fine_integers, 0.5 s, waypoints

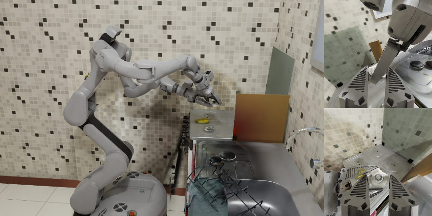R 632 15 216, 42 54 -73, 79 -61 0, 81. L 627 20 214, 93 -31 -22, -37 -85 -38, 67. Base. Camera 536 -1796 825, -12 93 -34, 99 13 0
63245,1466,21598,-23842,-11724,-9381,8071,62667,1957,21440,-22586,8455,-19368,6713,0,0,0

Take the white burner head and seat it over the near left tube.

62995,1292,22421,-23772,-11716,-9468,8264,62667,1957,21440,-22555,8401,-19326,6081,-24,-29,0
